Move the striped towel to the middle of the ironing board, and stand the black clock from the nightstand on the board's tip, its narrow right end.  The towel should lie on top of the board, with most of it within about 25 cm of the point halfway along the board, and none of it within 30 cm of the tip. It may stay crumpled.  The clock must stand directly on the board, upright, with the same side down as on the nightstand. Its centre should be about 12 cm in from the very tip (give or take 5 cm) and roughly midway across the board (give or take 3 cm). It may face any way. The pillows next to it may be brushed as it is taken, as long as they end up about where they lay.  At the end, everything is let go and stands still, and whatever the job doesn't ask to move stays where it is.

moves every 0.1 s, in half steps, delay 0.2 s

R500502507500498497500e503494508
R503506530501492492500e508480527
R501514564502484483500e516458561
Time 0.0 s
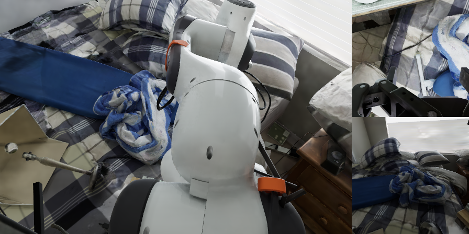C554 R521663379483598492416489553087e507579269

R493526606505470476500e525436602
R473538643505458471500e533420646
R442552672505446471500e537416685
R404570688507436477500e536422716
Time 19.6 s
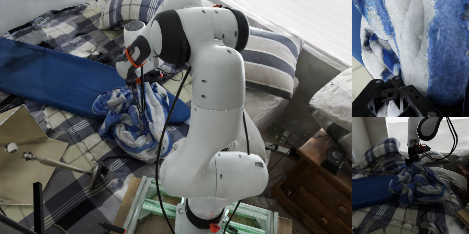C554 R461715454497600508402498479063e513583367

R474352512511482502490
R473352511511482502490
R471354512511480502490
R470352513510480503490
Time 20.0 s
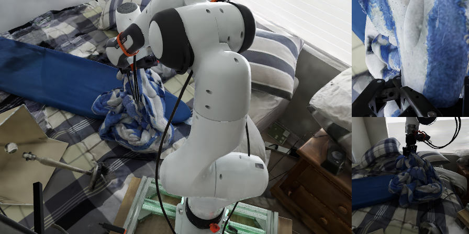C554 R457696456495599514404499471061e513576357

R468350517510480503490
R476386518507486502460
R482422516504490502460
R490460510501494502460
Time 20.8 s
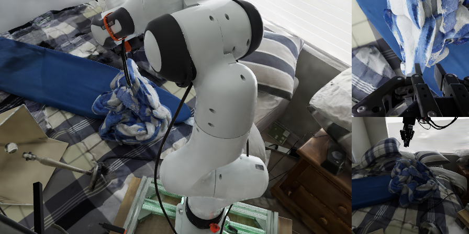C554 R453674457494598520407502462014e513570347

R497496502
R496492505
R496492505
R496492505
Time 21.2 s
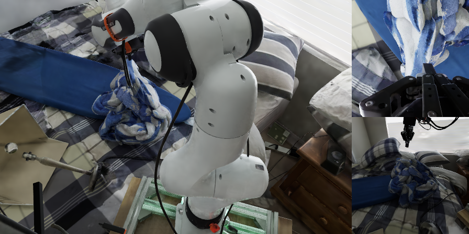C554 R453675456494598519407502462001e513570347

R492502516497504500540
R489510526492508499540
R487518532489510498540
R484518532490508497540
R483522533490508497540
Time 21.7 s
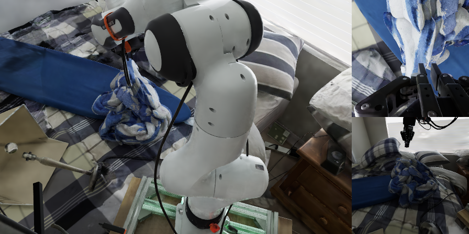C554 R453675457495598517406501465022e513571349

R482522529492508496540
R483520528492508496540
R485518529492508496538
R487518530492508496529
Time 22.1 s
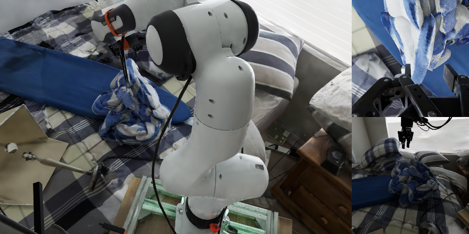C554 R452678459495599513405500468059e513574354

R489518531492506496520
R491516527495506496511
R493512523496504495500
R496510518
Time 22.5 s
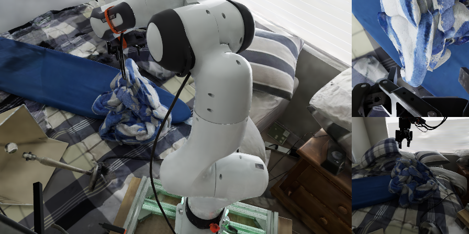C554 R450680462495599509404498471088e513576358

R496506515
R497504512
R497504512
R497504510
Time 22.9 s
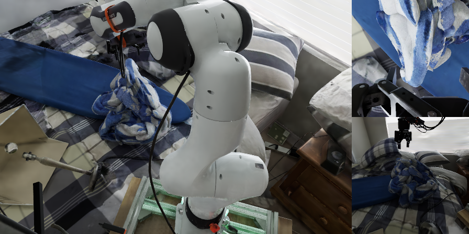C554 R450680462496600509404499471088e512577360

R498504507
R499504506
hold
hold
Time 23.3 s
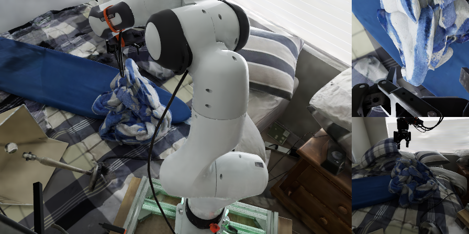C554 R450681464498600509404500472088e511578361

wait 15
R502524499
R500550500
R500576503
R497594510
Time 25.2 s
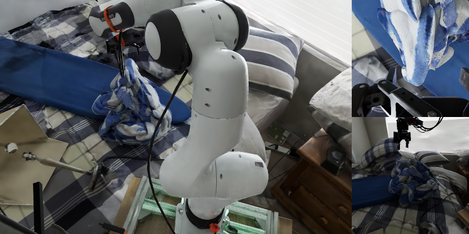C554 R450682463499600508404501472088e511579362

R494602515
R492604516
R490596517
R490584517504502505500
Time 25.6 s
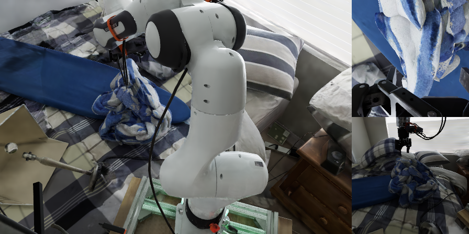C554 R451695463500600507404502471088e511582366

R490570517505502504500
R492548516505500504500
R491540514
R492534513
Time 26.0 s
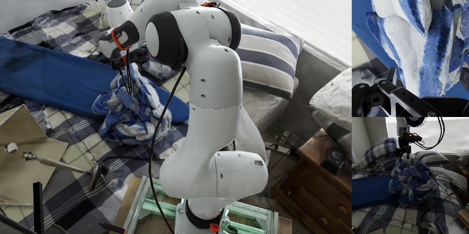C554 R450705464499600507404501471088e510586370

R492534513
R492534513
R492534513
R492534513
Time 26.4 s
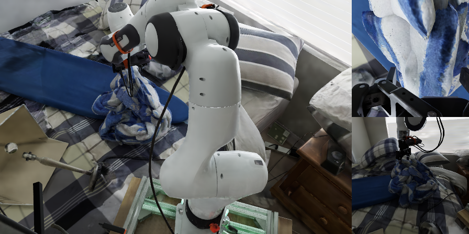C554 R450709464499600507404501471088e510588372

R492532513
R492530513
R492524513504502505460
R492518513504502505460
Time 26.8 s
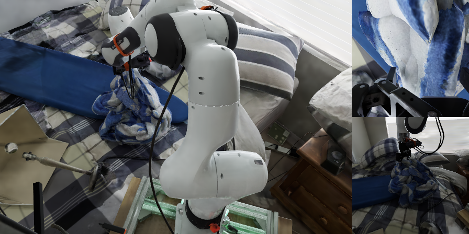C554 R450712464499600507404501471088e510589373

R494514515504502505460
R494512515504502502460
R492512513504502502460
R493512510502502503460
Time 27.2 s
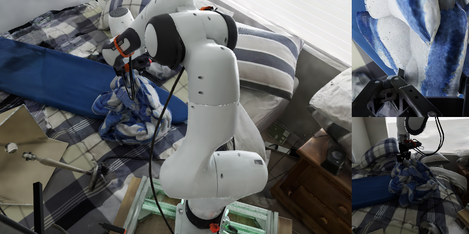C554 R450712464499600507404501471056e509590374

R494510509501500502460
R498506507501500502465
R499502506500500500470
R500498503500500500470
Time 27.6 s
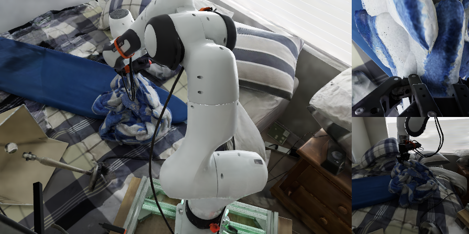C554 R450714465498600509404500472030e509590374

R498498501500500500470
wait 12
R499478498
R499456498
R499436496
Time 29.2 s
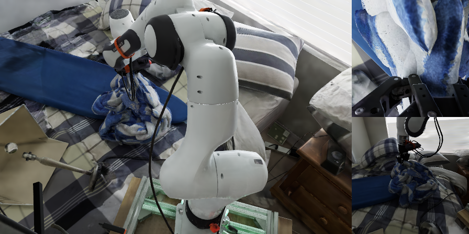C554 R449714466498600509404500472030e509591374

R500420490
R502412486
R503410480
R504412479
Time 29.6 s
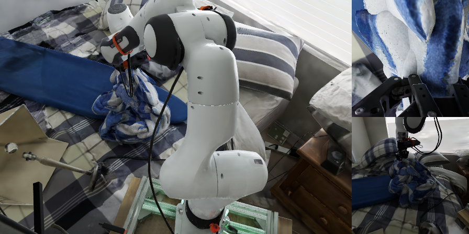C554 R448706468498599511404501472030e509588372

R506414478
R507438480494498502490
R508458481494496502490
R510478483494496502490
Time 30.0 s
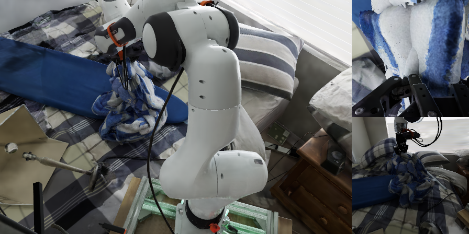C554 R447695467499599511404502473030e509585369

R508486484494496502490
R505488484495498504490
R505488484495498504490
R506488485
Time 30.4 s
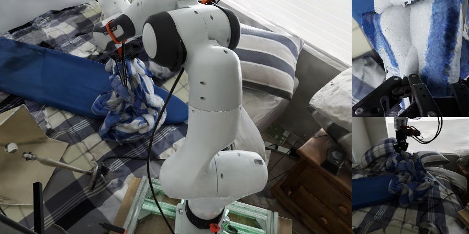C554 R448694467499599511404502473030e509584367

R506490488
R504494489
R503498490
R502502493
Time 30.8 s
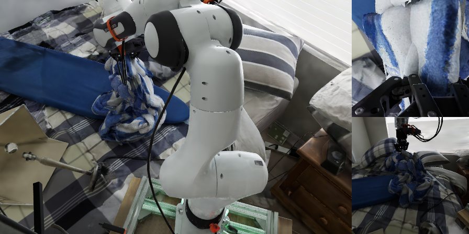C554 R448692466497600509404500472030e510583367

R500502497
hold
hold
hold
